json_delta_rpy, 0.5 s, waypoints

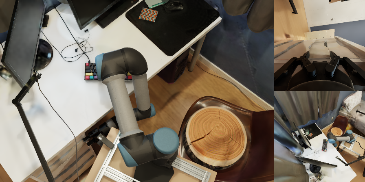R 423 83 -189, 52 85 -10, 13 3 99, 78. Camera -20 354 1603, 16 -35 -92, -91 -41 0

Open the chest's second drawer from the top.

{"arm": {"position": {"x": -14.9, "y": 6.8, "z": -0.7}, "rotation": {"roll": 0.1, "pitch": 0.1, "yaw": 0.1}}}
